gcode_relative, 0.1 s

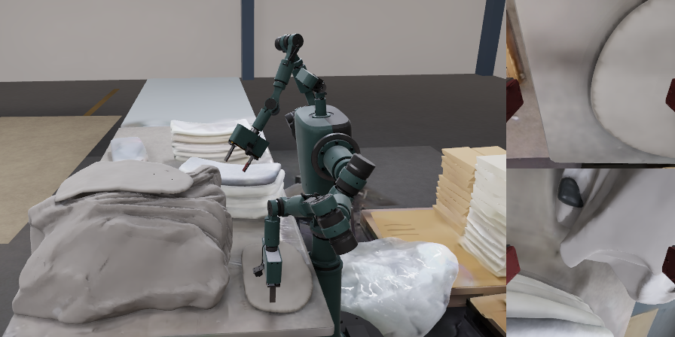R 314 -138 316, 54 25 -81, 77 24 59, 86. L 249 423 93, 1 0 -100, -2 -100 0, 86. Camera 441 1714 971, -10 -93 -34, -99 11 0

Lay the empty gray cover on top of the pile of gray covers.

T1 G91 G1 X-7.6 Y25.2 Z-31.3 A-3.9 B3.1 C8.9 S86.0
